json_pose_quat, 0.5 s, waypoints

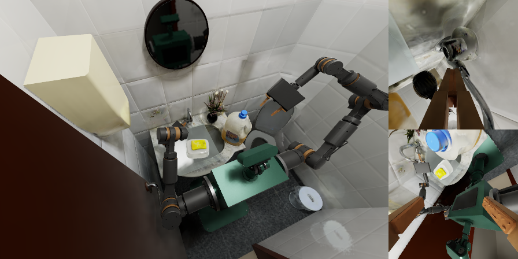R 256 -243 476, -1 57 -82, -77 -53 -36, 72. L 589 136 64, 67 -66 -34, 71 44 54, 0. Camera -57 300 1071, 48 -19 -86, -36 -93 0
{"right": {"position": [0.256, -0.243, 0.476], "rotation": [0.270, -0.864, 0.405, 0.131], "gripper": 0.072}, "left": {"position": [0.589, 0.136, 0.064], "rotation": [0.573, 0.525, 0.627, -0.048], "gripper": 0.000}}

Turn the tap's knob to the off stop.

{"right": {"rotation": [0.270, -0.864, 0.404, 0.131]}, "left": {"position": [0.556, 0.169, 0.131], "rotation": [0.574, 0.526, 0.626, -0.046]}}
